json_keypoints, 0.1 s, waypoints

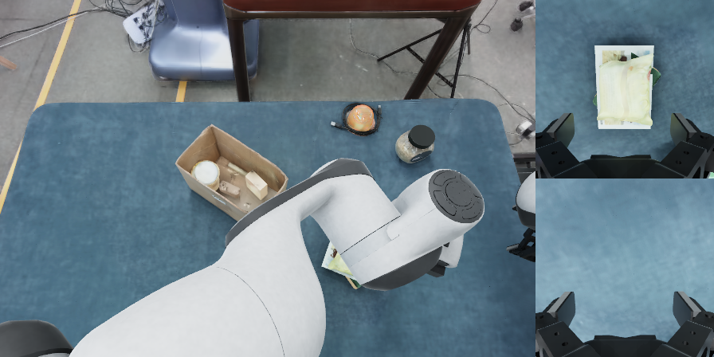R 424 -521 200, 1 0 -100, -93 37 0, 85. L 387 -240 170, 1 1 -100, -93 37 0, 85. Camera 247 -25 866, 39 1 -92, 1 -100 0
{"right": {"points": [423.2, -521.3, 320.1, 472.6, -540.4, 200.3, 375.3, -501.2, 199.9]}, "left": {"points": [386.3, -240.6, 290.0, 338.7, -220.2, 169.8, 435.9, -259.4, 170.3]}}

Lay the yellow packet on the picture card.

{"done": true}
